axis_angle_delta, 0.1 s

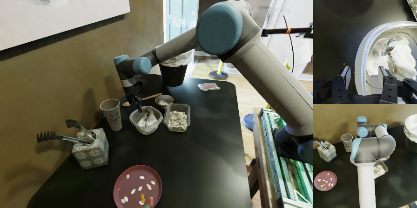R 726 -19 86, -23 11 -97, -87 42 26, 45. Camera 342 555 627, 33 -73 -60, -92 -38 -6

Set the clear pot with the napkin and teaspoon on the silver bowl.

position: -0.2 0.1 -0.6; rotation: -0.05 0.96 -0.29 0.1; gripper: 4.5
